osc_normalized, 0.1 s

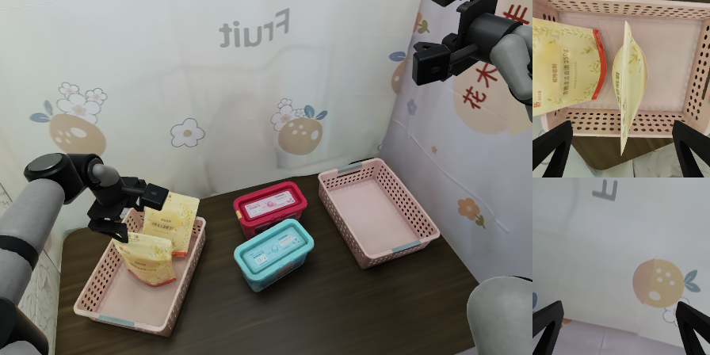R 495 -272 588, 95 27 -13, 6 25 97, 89. L 519 274 208, -8 -10 -99, -91 40 3, 80. Camera 32 109 831, 64 -18 -75, -27 -96 0

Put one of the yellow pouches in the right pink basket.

[0.000, 0.000, 0.000, 0.000, 0.000, 0.000, -1.00, -0.001, -0.010, -0.035, -0.001, 0.001, -0.008, -0.48]
